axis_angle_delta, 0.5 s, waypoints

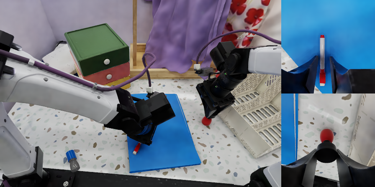R 268 -226 69, 19 10 -98, 43 -90 -1, 39. L 169 11 38, 49 -18 -85, -35 -94 0, 25. Camera -111 8 568, 66 4 -75, 8 -100 2

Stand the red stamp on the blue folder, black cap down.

right position: -1.1 -0.4 2.4; rotation: -0.27 0.96 0.00 2.6; gripper: 2.8
left position: 0.0 0.0 0.0; gripper: 2.6
